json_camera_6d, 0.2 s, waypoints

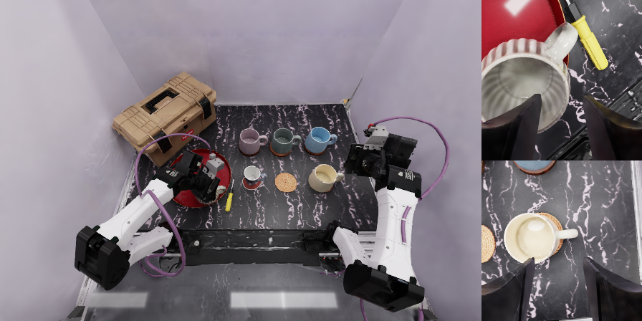R 405 13 718, 8 -28 96, 100 7 -7, 51. L -124 134 810, 47 23 85, 73 44 -52, 42. Camera 852, -3 -51 -86
{"right": {"position": [0.405, 0.013, 0.718], "rotation": [0.053, -0.956, -0.288, 0.995, 0.075, -0.065], "gripper": 0.051}, "left": {"position": [-0.124, 0.134, 0.810], "rotation": [0.497, -0.867, -0.044, 0.729, 0.444, -0.521], "gripper": 0.042}}

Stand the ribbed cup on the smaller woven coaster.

{"right": {"position": [0.405, 0.013, 0.718], "rotation": [0.053, -0.956, -0.288, 0.995, 0.075, -0.065], "gripper": 0.051}, "left": {"position": [-0.112, 0.141, 0.829], "rotation": [0.492, -0.867, -0.082, 0.720, 0.458, -0.521], "gripper": 0.042}}
